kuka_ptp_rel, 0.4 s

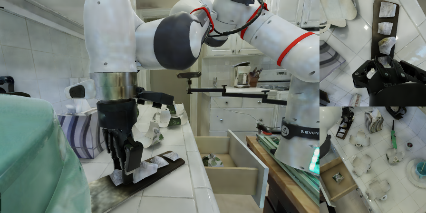R joints -36 50 70 -111 -56 118 14, 546 259 237, 0 -1 -100, -71 70 0, 40. Camera 428 550 450, 11 -97 -21, -99 -11 -2

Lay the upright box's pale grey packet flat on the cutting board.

PTP_REL {A1 -0.02, A2 0.01, A3 0.07, A4 -0.08, A5 -0.20, A6 -0.02, A7 -0.18}
GRIP(56.1)
